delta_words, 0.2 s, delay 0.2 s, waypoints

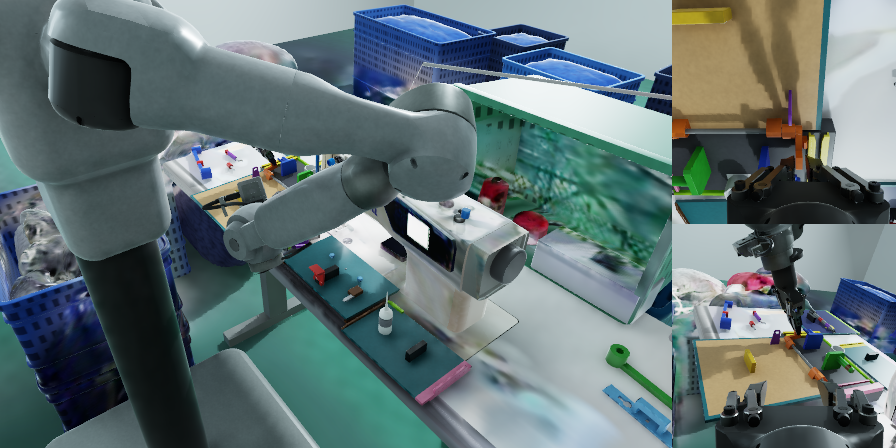R -151 588 930, -10 37 92, 95 -23 19, 58. L -173 652 1222, 37 89 28, -60 0 80, 14. Camera 711, 0 58 82, 100 0 0

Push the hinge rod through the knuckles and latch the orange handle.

R right 1 tipaway 0 close 1 L right 2 close 14
